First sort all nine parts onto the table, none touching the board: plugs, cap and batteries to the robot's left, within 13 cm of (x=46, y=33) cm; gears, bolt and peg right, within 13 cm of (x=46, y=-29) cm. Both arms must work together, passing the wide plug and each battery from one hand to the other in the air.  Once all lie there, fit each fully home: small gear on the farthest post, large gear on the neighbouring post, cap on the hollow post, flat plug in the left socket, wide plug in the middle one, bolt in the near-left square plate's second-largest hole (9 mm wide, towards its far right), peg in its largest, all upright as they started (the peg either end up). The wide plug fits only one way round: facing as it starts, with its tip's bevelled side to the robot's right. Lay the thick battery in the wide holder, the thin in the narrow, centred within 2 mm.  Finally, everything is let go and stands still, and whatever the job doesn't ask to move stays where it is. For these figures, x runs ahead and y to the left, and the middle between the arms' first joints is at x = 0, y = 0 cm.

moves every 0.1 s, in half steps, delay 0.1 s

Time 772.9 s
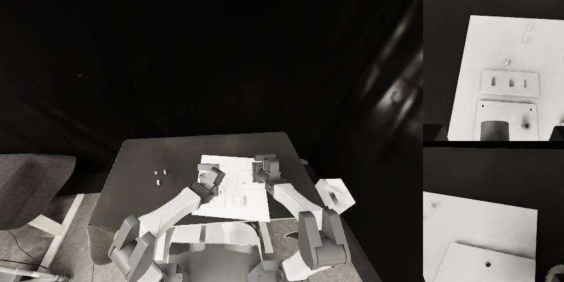C546 R557696375492560579600501509038 L495690351503572570600500496029

R589472548510520496500 L594518494
R577472546510518496500 L579518497498498500490
R572478544510518496500 L577520497498498500490
R577480550511518496500 L579520497498498500490
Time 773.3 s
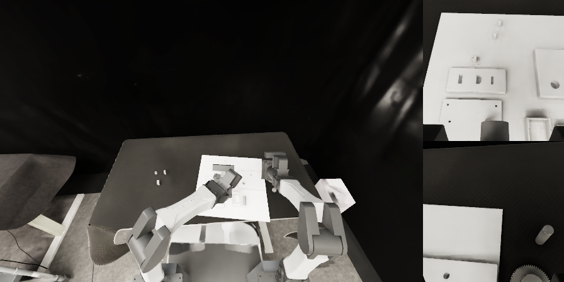C546 R570699379501562578600502497038 L510690349506573568600500492029

R567474547513516496500 L564520497
R565474550515516495500 L560524498498498500490
R559470551519514493500 L550528498498498500490
R550464552521512492500 L541526501
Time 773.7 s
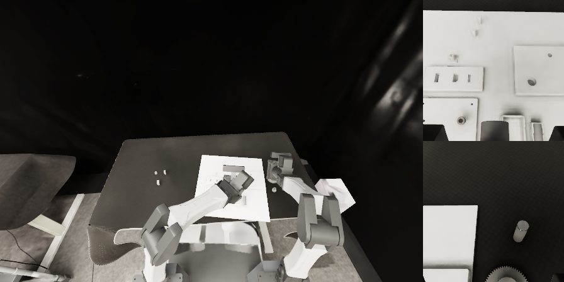C546 R579704381507565576599502490038 L520691348507574567599500490029

R549464548519512495500 L537530502500498502490
R547462547519512495500 L535532502
R541456548521510492500 L529528505500498500490
R536454543519510493500 L523532504
